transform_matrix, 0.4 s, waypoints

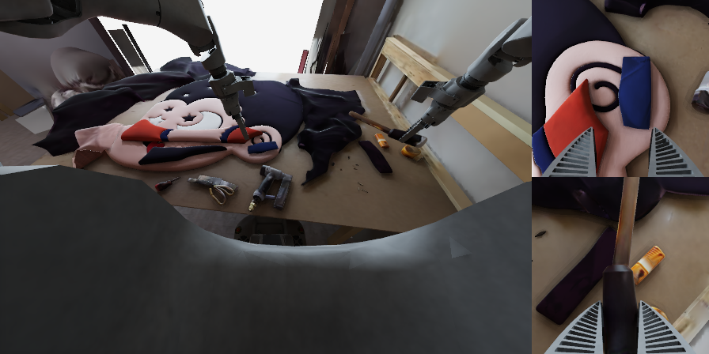R 306 -574 134, 24 -8 -97, 68 -70 23, 45. L 354 122 124, 6 -22 -97, -97 -25 0, 73. Base. Head 0 54. Camera -227 27 557, 60 0 -80, 0 -100 0
right matrix: 0.696 0.675 0.244 0.306 0.708 -0.702 -0.076 -0.574 0.120 0.225 -0.967 0.134; gripper: 0.045
left matrix: 0.239 -0.969 0.058 0.354 -0.944 -0.246 -0.221 0.122 0.228 -0.002 -0.974 0.124; gripper: 0.073
base: 0.000 0.000 0.000
head: -0.002 0.939

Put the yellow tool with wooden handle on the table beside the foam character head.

right matrix: 0.698 0.675 0.238 0.306 0.707 -0.703 -0.080 -0.573 0.113 0.224 -0.968 0.134; gripper: 0.000
left matrix: 0.231 -0.971 0.053 0.354 -0.946 -0.237 -0.222 0.122 0.228 0.002 -0.974 0.124; gripper: 0.074
base: 0.001 0.020 0.018
head: -0.001 0.939
